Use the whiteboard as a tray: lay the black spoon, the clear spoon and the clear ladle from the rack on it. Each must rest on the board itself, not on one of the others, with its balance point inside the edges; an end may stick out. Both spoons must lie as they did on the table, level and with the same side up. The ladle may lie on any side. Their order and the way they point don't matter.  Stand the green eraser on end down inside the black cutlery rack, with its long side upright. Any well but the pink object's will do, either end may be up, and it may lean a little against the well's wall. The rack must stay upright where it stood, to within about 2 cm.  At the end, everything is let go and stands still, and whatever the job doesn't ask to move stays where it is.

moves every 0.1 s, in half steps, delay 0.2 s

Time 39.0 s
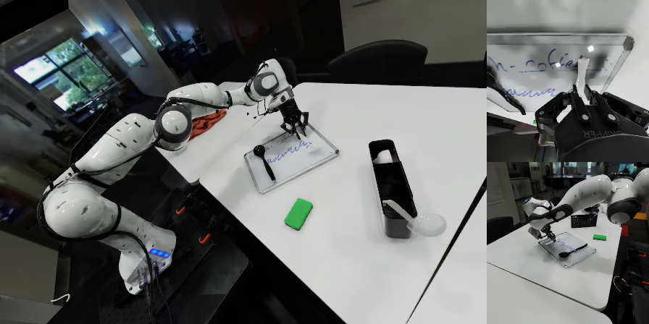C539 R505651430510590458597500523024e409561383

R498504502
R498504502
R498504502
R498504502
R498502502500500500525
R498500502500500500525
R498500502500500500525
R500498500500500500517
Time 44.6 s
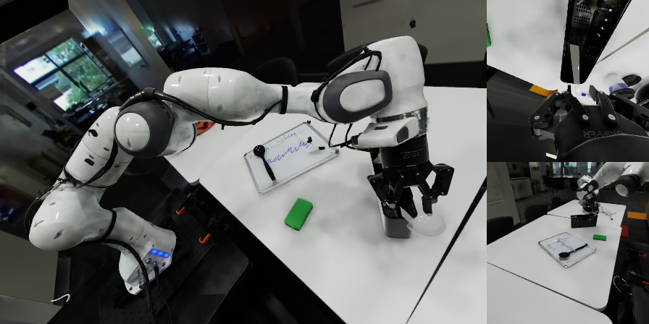C539 R542625305492586450599501487048e430541344

R496496476
R496498474
R496498474
R496494476
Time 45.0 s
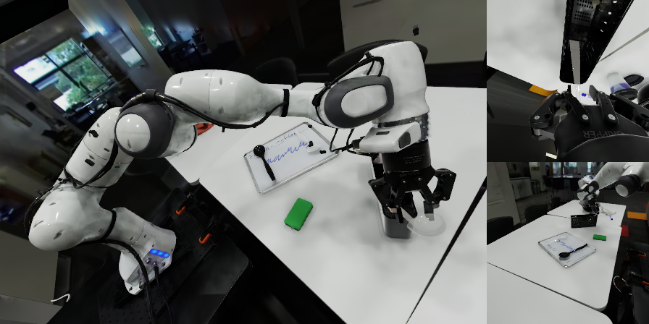C539 R542627303492586450599501487048e430541343

R498490480
R499488484
R499486486
R499486488
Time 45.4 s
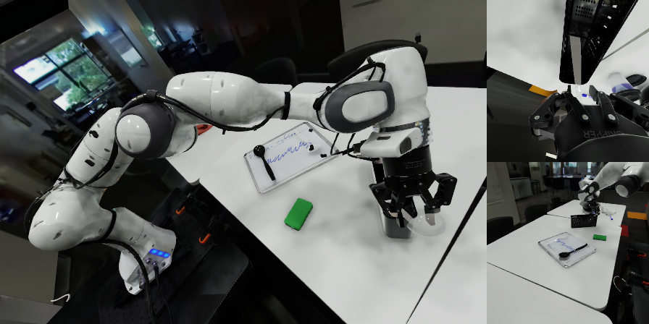C539 R542628302492586449599501487048e430541343

R499486488
R497486488
R495488492
R494490501
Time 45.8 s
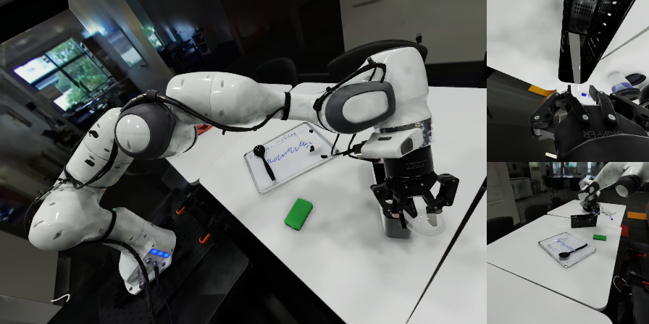C539 R542628300493586449599500487048e430541343

R495492507
R495492508
R495496507
R496498502
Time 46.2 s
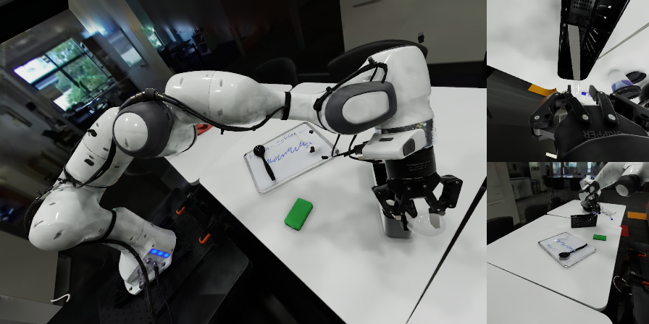C539 R542627299493586449599500487048e430540343

hold
hold
hold
hold
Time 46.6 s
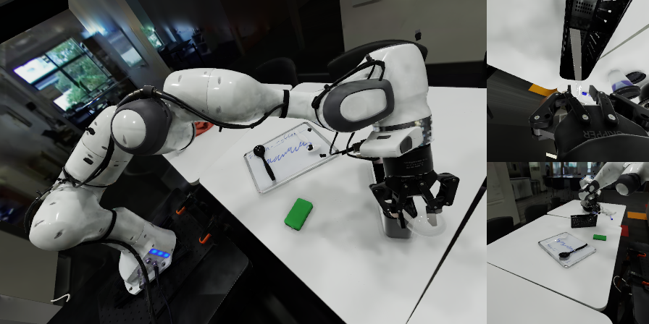C539 R541626300493586449599500486048e430539344

hold
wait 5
R502500500500498500460
R502500500500500500460
R502500500500500500460
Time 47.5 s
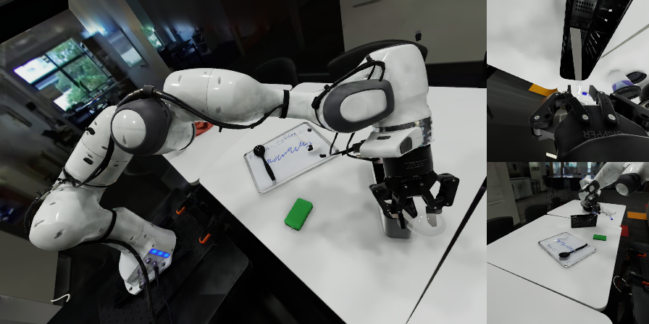C539 R541626300493586449599501486047e430539344

R502500500500500500464
R502500500500500500474
R502500500500500500483
R500502500500500500487
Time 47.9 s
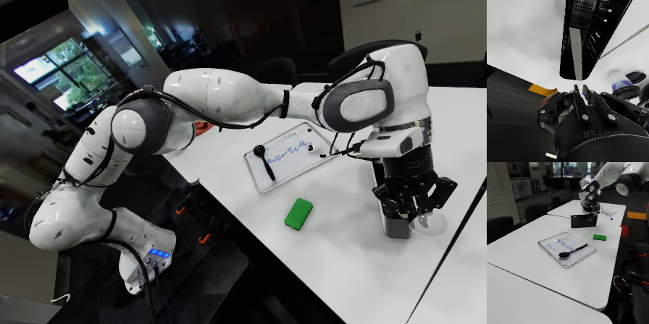C539 R542626300493586449599501487015e430539344

R500502500500500500488
R500502502500500500488
R500502500
R500502500
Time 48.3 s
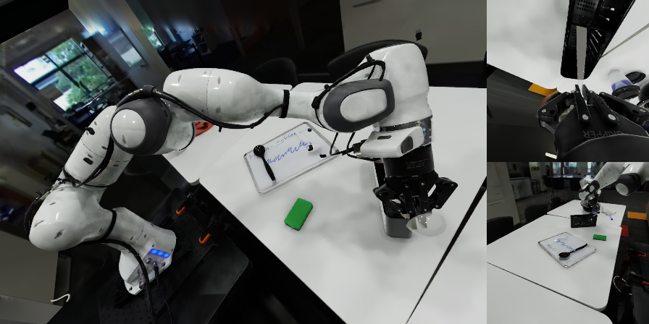C539 R542626300493586449599500487013e430539343

R500502500
R500502500
R505472492
R508442481
R510410475
R505384469
R500362476
R494350482
R491366489
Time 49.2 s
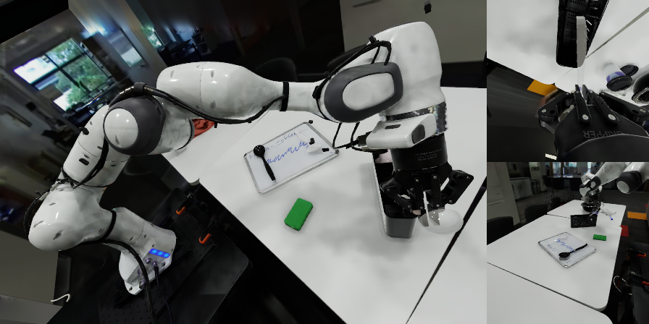C539 R544616297495586450599499487012e430536341

R489386493
R489428493496500504490
R489460493494500505490
R489484491494500505490
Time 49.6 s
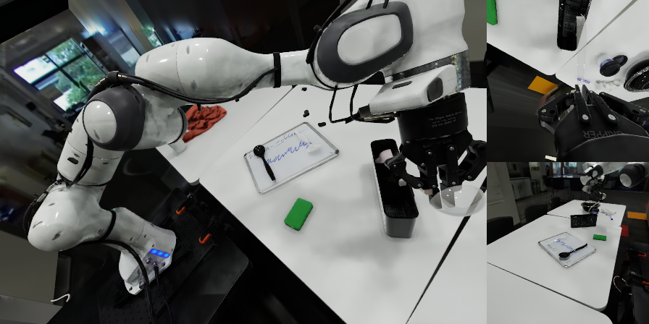C539 R545596296495587451599498487012e429530339

R489492491495500507490
R489492493495500507490
R489492493494500505490
R495492494494500503490
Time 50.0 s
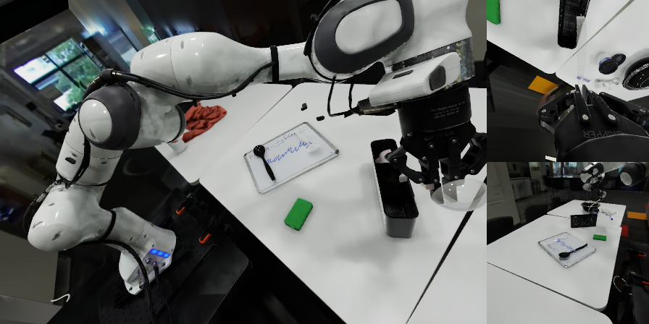C539 R544595295495587451599499487012e428529339

R498494498
R498496500
hold
hold
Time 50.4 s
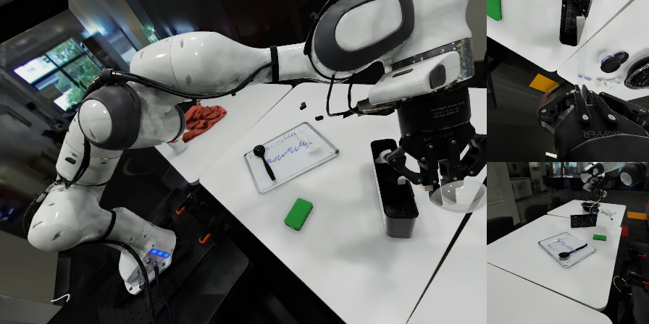C539 R543594294493586450599500487012e428529339

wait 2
R486502525
R471502553
R462502568
R449506583506500497490
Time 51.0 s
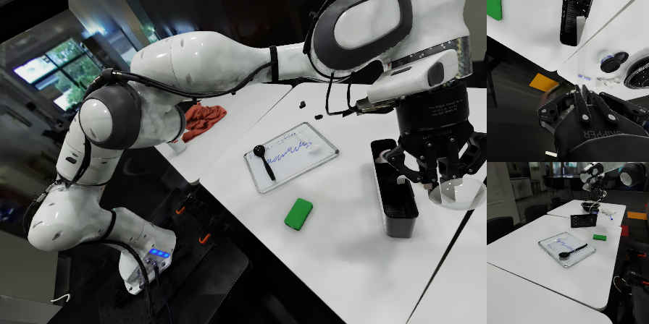C539 R543594296493586449599501487012e428528340

R443510585510500497490
R437512584514500497490
R433520582518498494490
R431526582522496494490
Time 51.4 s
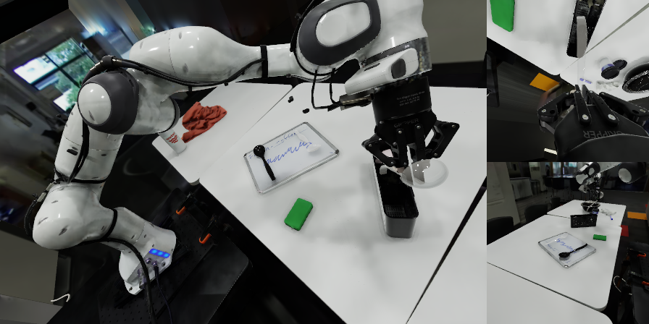C539 R539595308493585448599501489012e424524348

R429530583524496494490
R427536585526494494490
R428540591528494494490
R428542595530494493490
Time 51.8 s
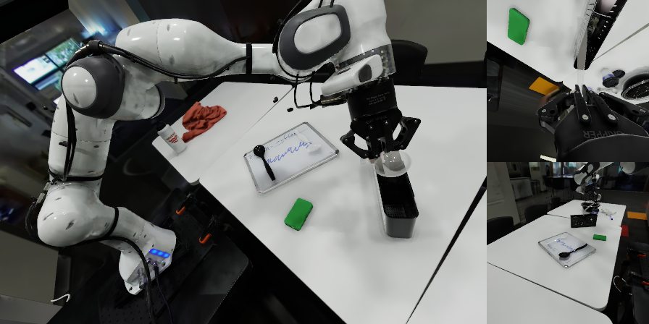C539 R533597319496588452600500493012e418516355

R427544601534494493490
R427544603534494493490
R429540603534494493490
R427538603534494493490
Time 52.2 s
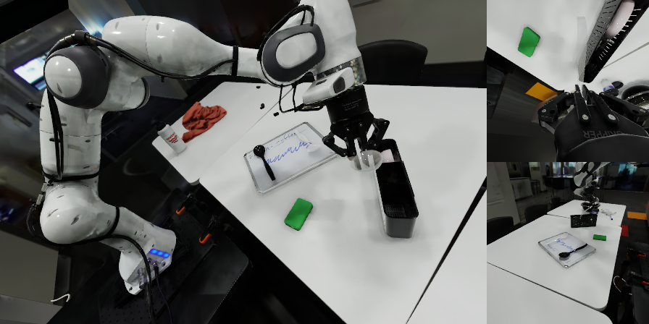C539 R527603330500591459600499498012e411508359

R429538603534494493490
R429536601534494493490
R429536601534494493490
R429534601534492493490
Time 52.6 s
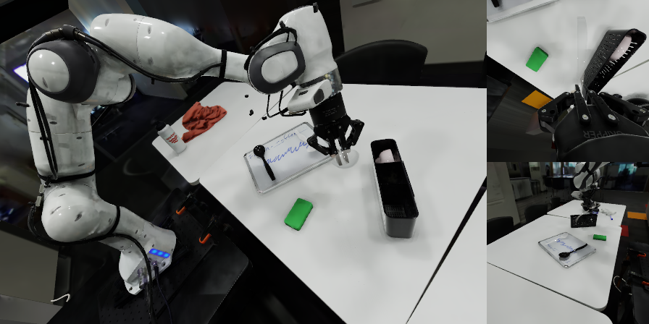C539 R520609342503595468600497502012e406503361

R428532599534492493490
R428530599534490493490
R428528597532490493490
R430526595532490493490
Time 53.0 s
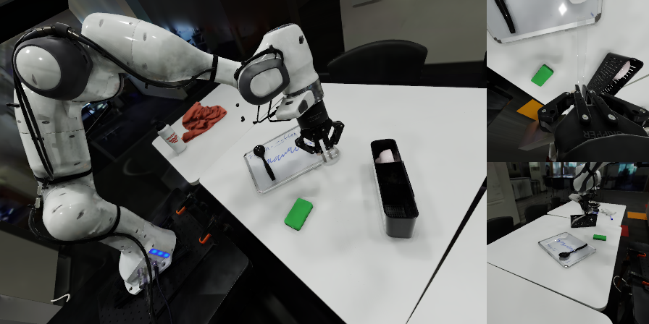C539 R513616357507598480600494507012e402498361

R430524595532492493490
R430524595530492493490
R432522592530492493490
R432522592530492493490
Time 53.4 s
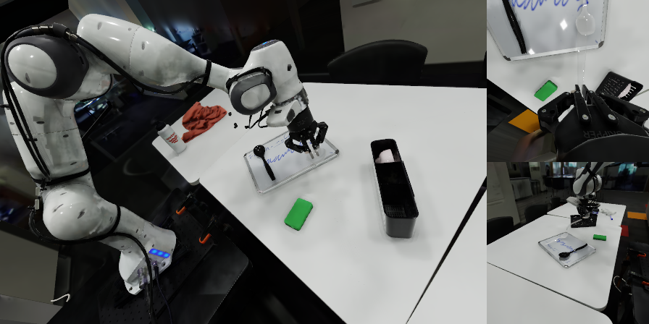C539 R507621368510599490599492511012e399496361

R432522590530492493490
R433520586528492494490
R435520584528492494490
R439520582528492494490
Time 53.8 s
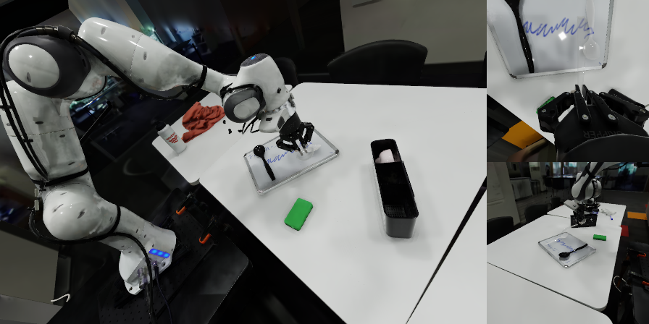C539 R499627381512599501598488515012e397495361

R441518578528492494490
R444526571526494494490
R448534565524494494490
R456534552520496494490
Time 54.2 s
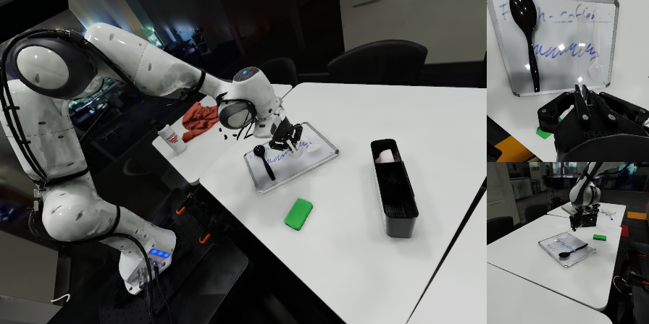C539 R491633396513598514597484519012e398495361

R471546531514498495490
R483552514508502495490
R490554503506504495490
R496546500504504496490
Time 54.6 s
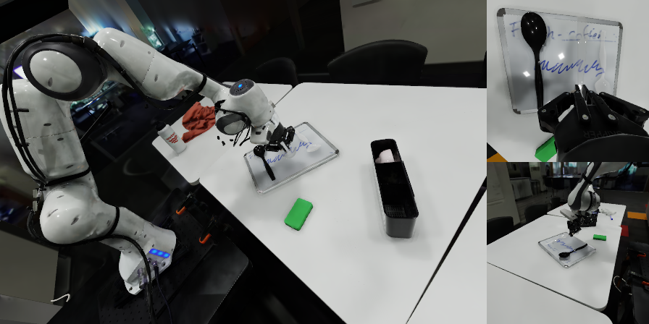C539 R486638403513597521596482521012e400497361

R500538502504504496490
R504528504504504496490
R507522505506504495490
R506518503506504495490
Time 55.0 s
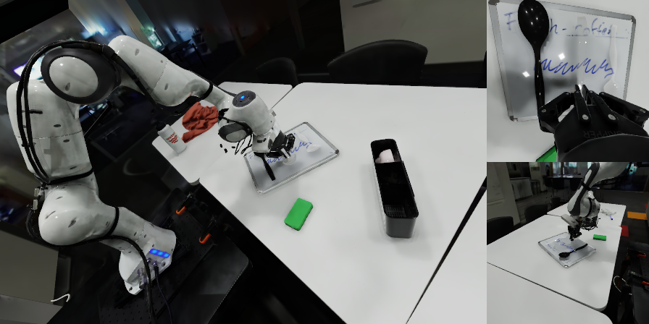C539 R484646403513597521596482522012e403501362

R506514503506504495490
R506514501504506496490
R506514503504506496490
R504512504504506496490
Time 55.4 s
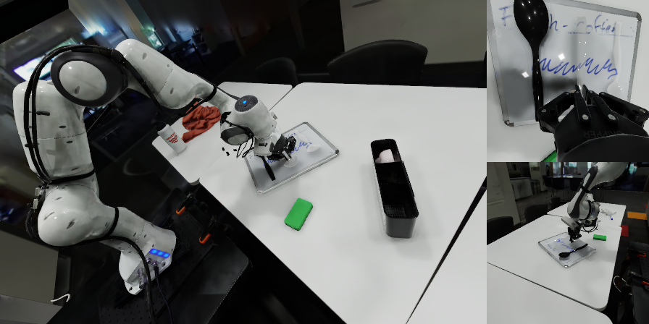C539 R484649403513597522596482522012e405503362

R504510504504504496490
R504506502504504496490
R502506500504504498490
R502506500502506498490
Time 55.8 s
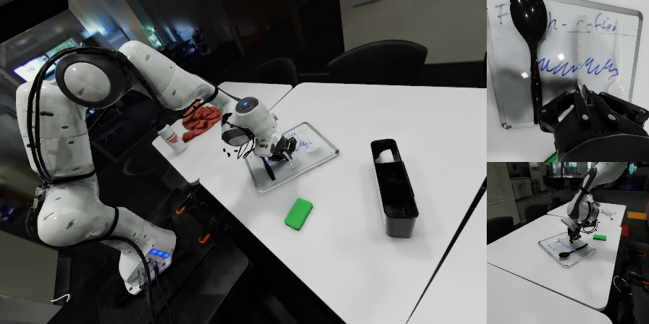C539 R485651403514597522596481522013e406504362

R502506500502506498490
R502506500502506498490
R500506500
R500506500
